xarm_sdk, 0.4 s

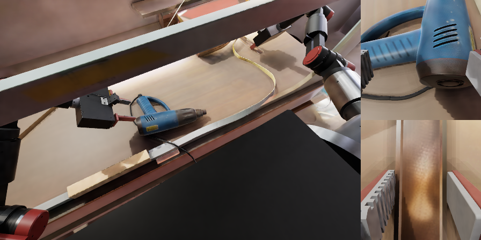R 594 -763 15, 46 3 -89, 5 -100 0, 34. L 470 -32 116, -11 -73 -67, -99 16 0, 66. Base. Head -29 60. Camera 101 -29 613, 43 -24 -87, -50 -87 -1
right.set_servo_cartesian([593.6, -762.8, 15.2, -179.8, -27.7, 2.8])
right.set_gripper_position(411)
left.set_servo_cartesian([469.7, -31.6, 115.8, -179.9, -47.7, -99.0])
left.set_gripper_position(800)
base.move(0.0, 0.0, 0.0)
head.move(-29.4, 60.2)

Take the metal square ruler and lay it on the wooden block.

right.set_servo_cartesian([584.0, -762.8, 19.7, -179.8, -25.7, 3.0])
right.set_gripper_position(0)
left.set_servo_cartesian([469.7, -31.6, 115.8, -179.9, -47.6, -98.9])
left.set_gripper_position(794)
base.move(-0.3, -0.2, 0.0)
head.move(-29.3, 60.1)
